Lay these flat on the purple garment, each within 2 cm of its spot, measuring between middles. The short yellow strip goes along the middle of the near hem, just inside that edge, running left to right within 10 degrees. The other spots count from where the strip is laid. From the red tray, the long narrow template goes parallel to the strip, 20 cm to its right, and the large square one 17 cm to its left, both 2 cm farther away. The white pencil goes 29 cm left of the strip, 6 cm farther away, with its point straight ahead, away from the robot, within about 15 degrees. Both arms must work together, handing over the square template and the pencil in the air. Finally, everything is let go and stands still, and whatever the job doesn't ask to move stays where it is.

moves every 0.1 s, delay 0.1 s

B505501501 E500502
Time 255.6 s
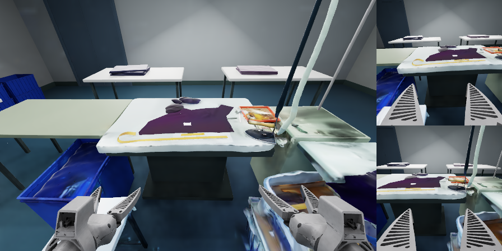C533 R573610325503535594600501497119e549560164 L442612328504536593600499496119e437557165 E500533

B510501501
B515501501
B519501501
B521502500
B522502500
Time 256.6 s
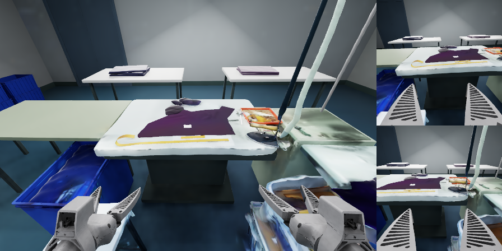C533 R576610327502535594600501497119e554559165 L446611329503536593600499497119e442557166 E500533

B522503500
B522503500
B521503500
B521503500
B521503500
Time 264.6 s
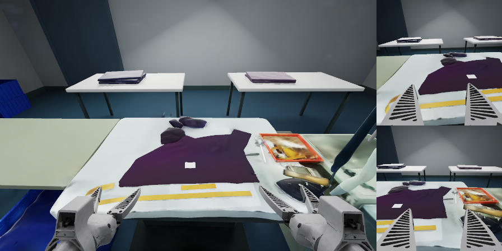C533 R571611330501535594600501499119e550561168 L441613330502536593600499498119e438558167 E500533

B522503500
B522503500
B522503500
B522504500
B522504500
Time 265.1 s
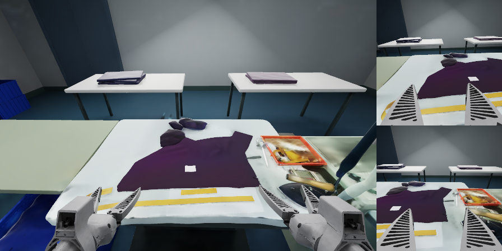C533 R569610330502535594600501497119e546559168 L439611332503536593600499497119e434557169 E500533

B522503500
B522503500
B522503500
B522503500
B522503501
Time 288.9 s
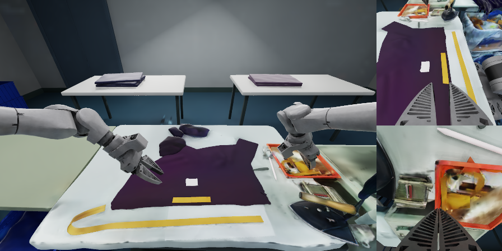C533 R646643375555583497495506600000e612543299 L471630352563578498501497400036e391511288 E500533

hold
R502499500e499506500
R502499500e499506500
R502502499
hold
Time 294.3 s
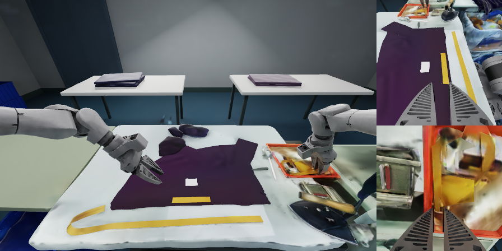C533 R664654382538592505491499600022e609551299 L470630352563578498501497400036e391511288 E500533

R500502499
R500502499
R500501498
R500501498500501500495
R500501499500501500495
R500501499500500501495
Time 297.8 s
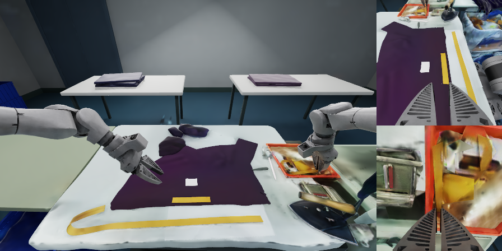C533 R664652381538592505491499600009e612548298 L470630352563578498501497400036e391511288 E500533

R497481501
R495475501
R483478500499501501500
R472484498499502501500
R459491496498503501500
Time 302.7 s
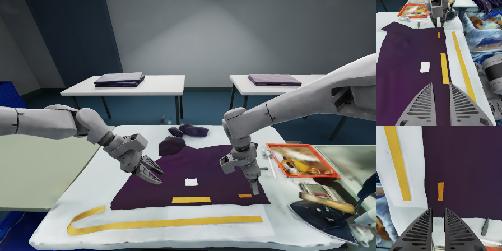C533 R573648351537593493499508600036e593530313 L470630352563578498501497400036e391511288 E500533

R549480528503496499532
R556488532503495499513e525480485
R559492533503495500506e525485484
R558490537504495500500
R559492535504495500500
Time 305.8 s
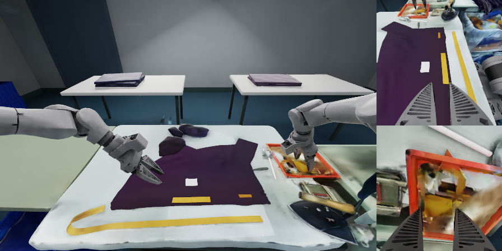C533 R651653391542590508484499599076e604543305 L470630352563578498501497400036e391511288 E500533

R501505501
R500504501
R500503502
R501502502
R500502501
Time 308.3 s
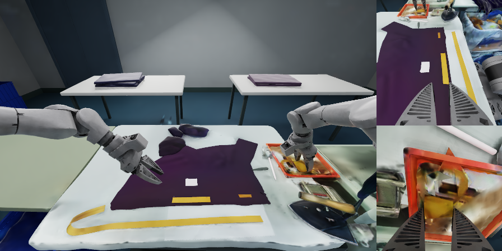C533 R651654391543590508484499599065e603546305 L470630352563578498501497400036e391511288 E500533

R500502500500500500495
R500502500500500500495
R500502500500499500495
R500502500500499500508
hold
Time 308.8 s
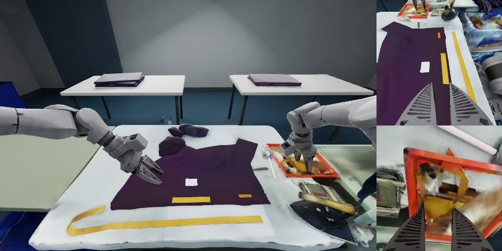C533 R651654391543590508484499599064e603546306 L470630352563578498501497400036e391511288 E500533

hold
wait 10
R500501500499500498500
R500499500499500495500
R502497500498500488500
R504495500498500484500
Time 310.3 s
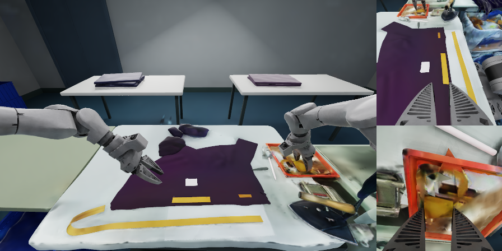C533 R651654391547588507484500599064e602546306 L470630352563578498501497400036e391511288 E500533

R509496501499500488500
R515498500499499494500
R523498499499500497500
R524499499
R520498499
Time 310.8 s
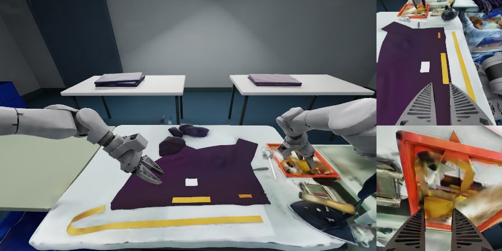C533 R657652391558581506484504599064e597549308 L470630352563578498501497400036e391511288 E500533

R514497499e503503498
R508497500e504498499
R503496503
R501496505
R503497503
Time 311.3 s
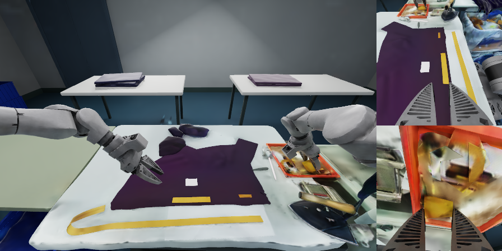C533 R661652390558581505484505599064e597552307 L470630352563578498501497400036e391511288 E500533

R503498501e504500499
hold
R502498501
R502498502
hold
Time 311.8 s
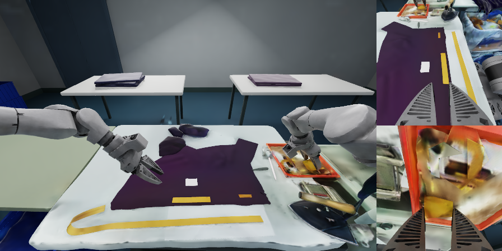C533 R662651391559581506485504599064e597552307 L470630352563578498501497400036e391511288 E500533

R499502499
hold
hold
hold
hold
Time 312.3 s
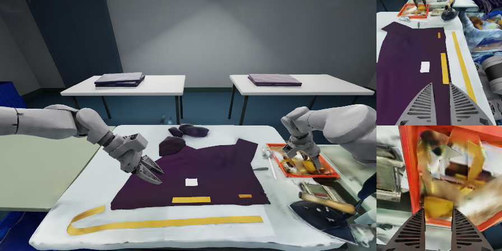C533 R661651391559581505484505599064e597550307 L470630352563578498501497400036e391511288 E500533

R500494500
R499489498
R496475496501499500500
R492465494501498501500
R474466495501492504500
R458474496501487507500
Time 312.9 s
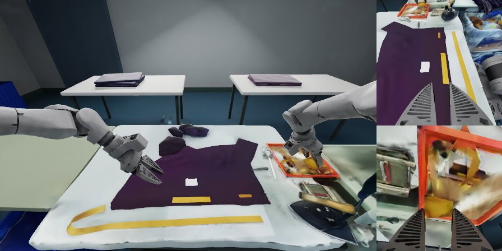C533 R657643388557582507481505598064e605534306 L470630352563578498501497400036e391511288 E500533

R443480495500484509500
R438482494500482510500e523467477
R434485491499478509500e523476474 Le503496503
R432490488499476509500 Le503495504
R433494486499472506500 L500496504
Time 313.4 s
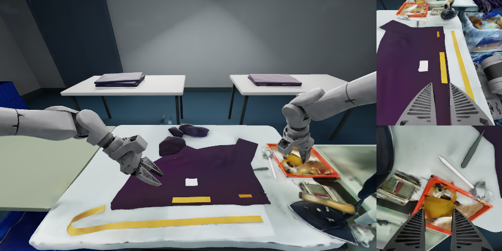C533 R628634385540589522450501586064e615515296 L470631351563578498501496400036e391511288 E500533

R438496484498470504500 L500499502
R440498483498469502500e513494483
R443500483499469501500e513501484
R443503480498470502500
R444503481498469502500
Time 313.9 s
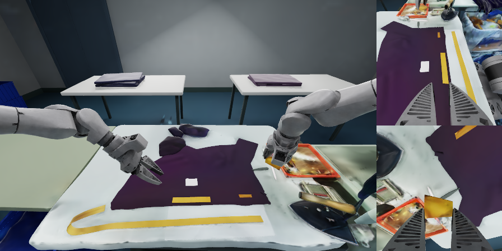C533 R597633380520590538413500549064e621509288 L470631351563578498501497400036e392510289 E500533

R445503480498469501500
R445503480498469500500e503504498
R445503480498469500500e502508501
R443506478497470501500
R442507477497469500500
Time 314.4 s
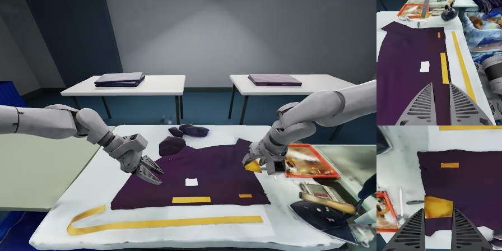C533 R568632373498591542400499496064e621508287 L470630351563578498501497400036e392510289 E500533

R442506479498468499500 Le503496503
R442506479498468499500e485501519 Le503496503
R441506479498469499500e482504521 L500498502
R443510477497470499500
R442510478497469499500 L499502498
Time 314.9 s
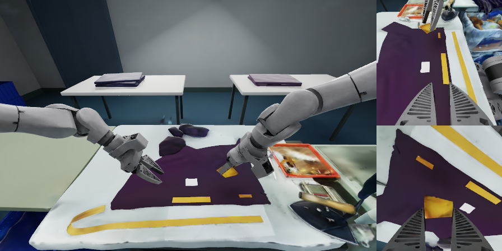C533 R537632366477591534417500444064e613507296 L471630352563578499501497400036e393509289 E500533

R442508479498468499500 L499502499
R442508479498469499500 L500501499
R443509479498469499500 L505501500500500499540
R443509480498469498500e461512525 L511501501499500497540
R450508482499473498500e464514521 L516502500499500496540
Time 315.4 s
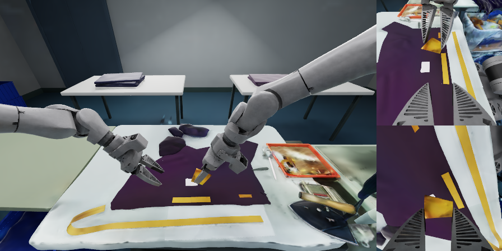C533 R506633358463591516460500408064e598507308 L472630352564577499501497400062e393510290 E500533

R459510482498478499500 L518505500499500495522
R473508486498485499500 L517504500499500496512
R481505491499490500500 L513505499499500497500
R491504494499495500500 L508503500
R496503496 L503503500
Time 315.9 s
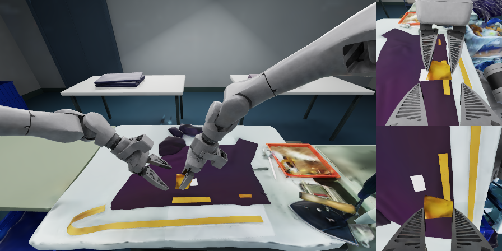C533 R490635353461592504488500401064e586510314 L479631352568573498501496400092e395512293 E500533

R499502497 L500501500
R499502497
R499502497
R499502496
R500501497
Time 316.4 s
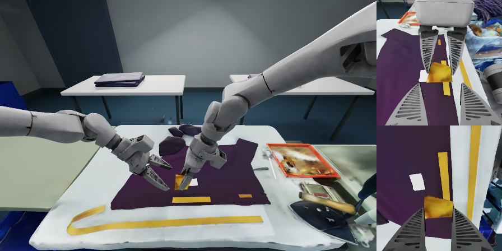C533 R490636352461592504489499401064e585510315 L479631352569573498501496400092e395512294 E500533

hold
hold
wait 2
L503504500
L506507500500500499500
L510512500501499498500
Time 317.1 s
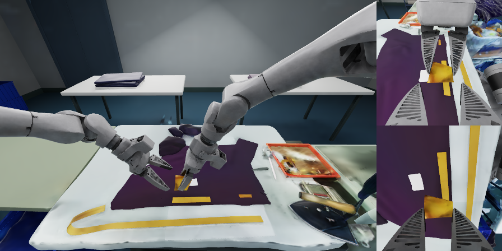C533 R489636352461592503489499401064e585511315 L480632352569572498501496400092e395513294 E500533

L512515500
L512514498
L511511498
L509509500
L508508500
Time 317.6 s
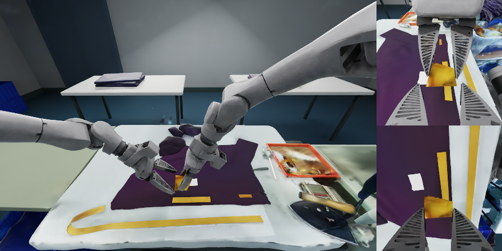C533 R489636351461592503489499401064e585511315 L485637352570571499502497400092e397516297 E500533

L505505500500500500477
L502502500500500500477
L501501500500500500489
L501500501500500500494
L501500501500500500494
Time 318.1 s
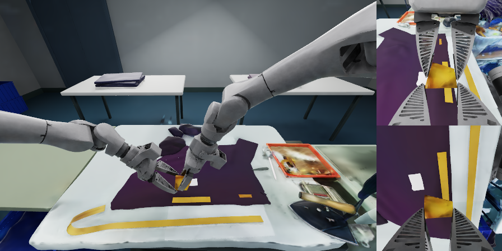C533 R490636352461592503489499401064e585511315 L486639352570571499502497400076e398517298 E500533

L501500501500500500494
L500500500500500500504
L500500500
hold
hold
R499501500500500500520
R499501500500500500520
R500500501500500500512
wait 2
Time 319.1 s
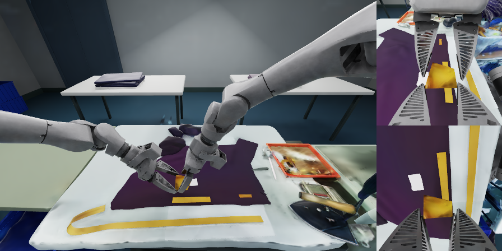C533 R490636351461592503489499401082e585510314 L486639352570571499502497400076e398517298 E500533

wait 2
R504496501
R508492500
R522485502500502499500 L495502500
R535480504500504499500 L490503500500500502500
R554488510500511498500 L478507501500499504500
R565498515499516497500 L470508501500499506500
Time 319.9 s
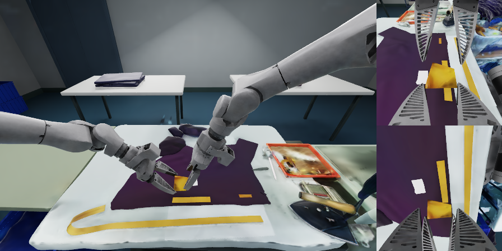C533 R498630352462592504485499401082e592506311 L484640352569572499502497400076e398516297 E500533

R571503517499519497500 L464509501500499507500
R571503518499520497500e539507477 L462509503500499508500
R571503516498520497500e537510476 L461510504500499508500
R572505515498521497500 L462509504500499508500e491502490
R572506516498523496500 L463510503500499507500e491504490
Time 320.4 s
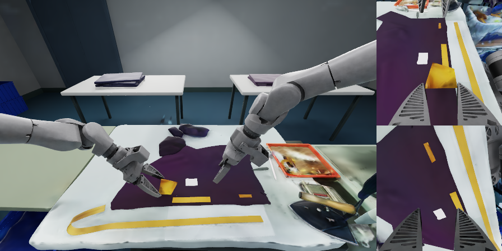C533 R532632360469594513455498411082e609507300 L468644352560580499503497400076e395515294 E500533

R571506518498524496500 L464515499499498506500
R571509519497525497460 L472517499500499505500
R571511518497527497460e516517487 L479516500500499504500
R569514518496529497460e511520493 L486518500
R565517515494531497486 L490520501
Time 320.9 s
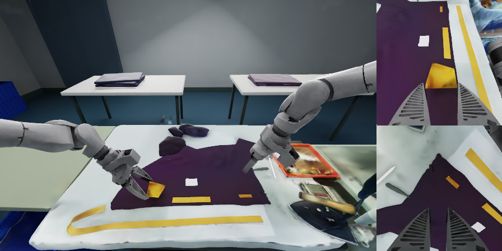C533 R567635370482596520421498439034e618511293 L455650352553585500505497400076e393517292 E500533

R559519515494531497494 L494518500
R554520515494531497500 L496514500
R551521515494531497500 L498510501
R550521514494530497500 L499508501
R543519511495526498500e488526515 L500505501
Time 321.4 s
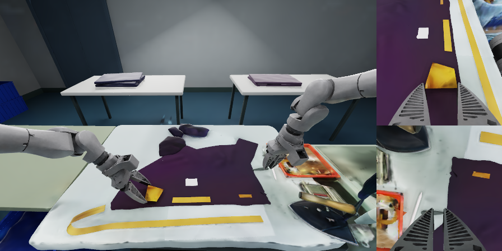C533 R595643379495598517400497491022e616520296 L452657352553585500505497400076e394520294 E500533

R537517509495522498500e487528515 L500502501
R526515503495515498500 L499501502
R517511500497509498500 L499501502
R507506499498504499500
R503503498
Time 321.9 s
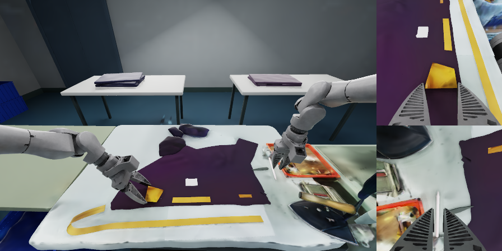C533 R609649383502599512402499521022e611529302 L452657351553585500505497400076e395521294 E500533

R499502498
R498501498
R499501498
R499501498
hold
hold
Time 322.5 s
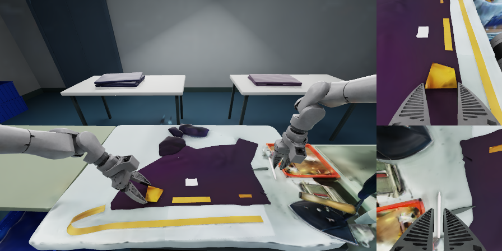C533 R609649383502599512402500521022e611529302 L452658352553585500505497400076e395521295 E500533

hold
R500506500 L500500500500500500518
R500511500 L500500500500500500518
R499519501 L499495500500500500514
R500523503501501500500 L498489500
R501521502 L496478499
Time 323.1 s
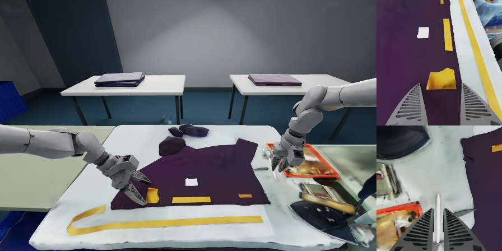C533 R609654383502599511402499521022e610532303 L452656352553585500505497400092e394520294 E500533

R501516501 L494471500
R501510501 L502464501500500503460
R501507501 L509463501500500506460
R501504502 L523457500500500509460
R501503502 L532455499500500512482
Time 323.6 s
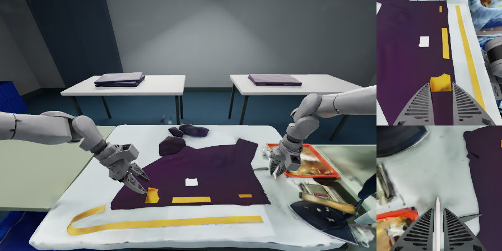C533 R608660382502599511402499522022e609536303 L454642351548587499505497400045e392511289 E500533

R502502502 L533458499500500512491
R502501502 L527465499500501511500e516474509
R501501502 L517478498500501508500e511485506
R501501502 L510490493499500505500
R501501502 L504497495
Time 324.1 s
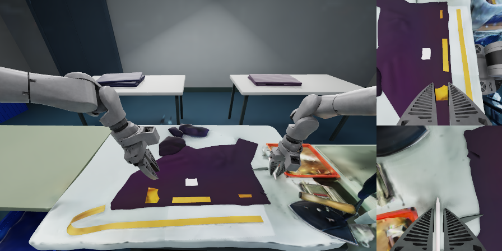C533 R608660382502599512402499522022e609536303 L467625351534594500505498400031e398498291 E500533

R501500502 L501498498
R502500501
R502501501
R502501502
R502500502
R502500501
R502501501
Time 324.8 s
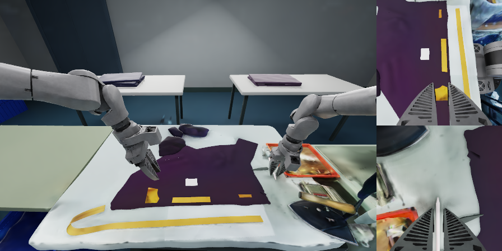C533 R608660383502599512402499522022e608536304 L468624350532595500505498400031e399497291 E500533

hold
hold
R501500501500500500478
R501500501500500500478
R501501500500500500493
R500501499500500500494
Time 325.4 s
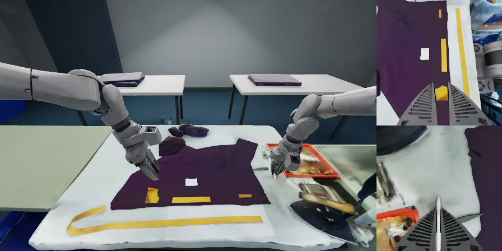C533 R609660383502599512402499522007e608536304 L468624350532595500505498400031e399497291 E500533

R500501500500500500494
hold
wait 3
R501494500
R501488499
R501474500
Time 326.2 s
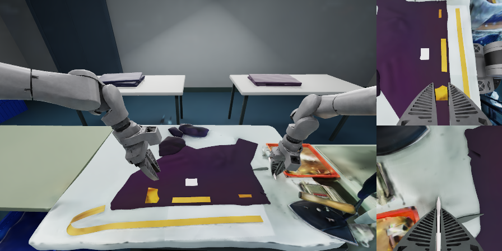C533 R609660383502599512402499522007e609535303 L468624350532595500505498400031e399497291 E500533

R501463500500499500494
R488463497501490500494
R476469493501482501494
R462479490502475502494
R456486488503471501494
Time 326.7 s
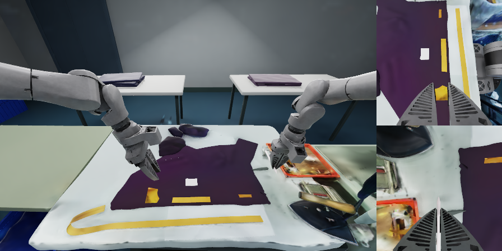C533 R602646381499599513400499504007e613525300 L468624350532595500505498400031e399497291 E500533

R450489487503470502494e509491491
R449489488503470502494e507495493
R448492483502470502494
R445493482502469502494
R439491485502469502494
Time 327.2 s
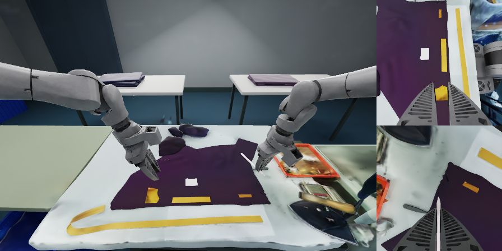C533 R577642373490598514413499451007e615520298 L468624350532595500505498400031e399497291 E500533

R434491485502470502494
R431492484502471501494
R431493483501472501494
R431494483501474500494e475501520
R431495483501476500494e471504522
